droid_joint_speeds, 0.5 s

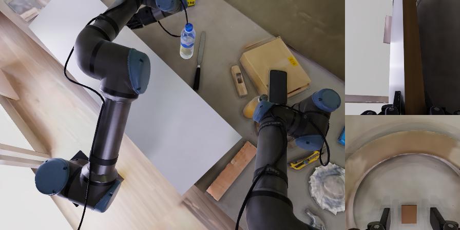R joints -72 -135 -74 -61 92 43, 744 -193 17, 0 0 -100, -43 -90 0, 54. L joints -68 -149 -49 -123 145 -72, 600 639 102, -70 61 -37, 45 -3 -89, 29. Camera 244 -3 981, 22 19 -96, 67 -75 0

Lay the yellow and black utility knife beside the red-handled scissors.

[-0.04, 0.14, 0.02, -0.16, 0.00, -0.04, 0.38, 0.00, 0.00, 0.00, 0.00, 0.00, 0.00, 1.00]
